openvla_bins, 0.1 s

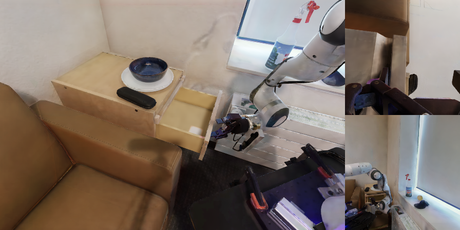R 165 57 694, -93 7 -35, 22 -66 -72, 85. Camera 470, 6 -72 -70

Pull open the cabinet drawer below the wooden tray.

130 130 128 128 127 129 254
